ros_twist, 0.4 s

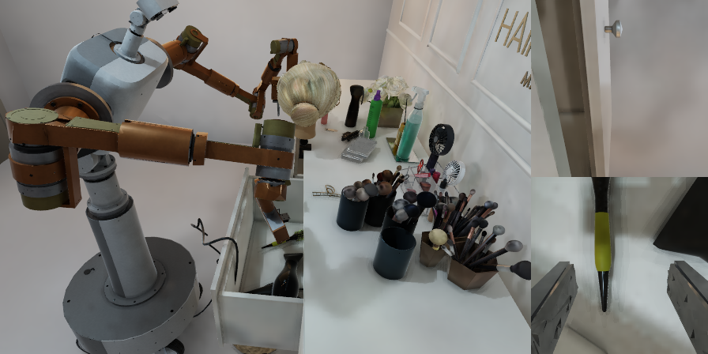R 417 -17 -170, 18 32 -93, 48 -85 -21, 40. L 427 464 68, -1 1 -100, -100 1 1, 84. Camera 459 -862 643, -8 82 -56, 99 10 0

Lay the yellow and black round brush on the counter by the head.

right_twist: {linear: {x: -0.010, y: 0.061, z: -0.059}, angular: {x: -0.01, y: -0.01, z: 0.01}}
right_gripper: {position: 0.040}
left_twist: {linear: {x: 0.000, y: 0.000, z: 0.000}, angular: {x: 0.00, y: 0.00, z: 0.00}}
left_gripper: {position: 0.084}
